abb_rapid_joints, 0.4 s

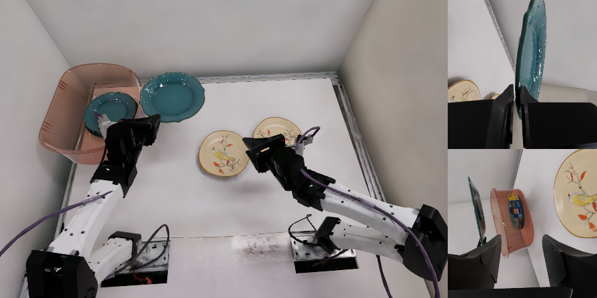R joints 47 59 31 6 25 93, 276 -76 219, 89 30 -34, -27 -23 -93, 49. L joints -13 60 39 4 -4 -84, 366 214 263, 95 -9 -29, 27 -18 95, 6. Camera -133 32 940, 49 -3 -87, -6 -100 0
T_ROB_R: MoveAbsJ [46.7,58.8,30.8,6.0,25.3,93.1], vmax, fine, tool0;
T_ROB_R: g_MoveTo 49.2;
T_ROB_L: MoveAbsJ [-13.1,60.3,39.2,4.5,-4.3,-83.7], vmax, fine, tool0;
T_ROB_L: g_MoveTo 5.6;

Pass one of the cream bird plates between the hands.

T_ROB_R: MoveAbsJ [45.6,75.1,23.2,12.0,23.3,93.9], vmax, fine, tool0;
T_ROB_R: g_MoveTo 42.5;
T_ROB_L: MoveAbsJ [8.4,70.9,48.6,6.0,2.5,-83.6], vmax, fine, tool0;
T_ROB_L: g_MoveTo 0.0;
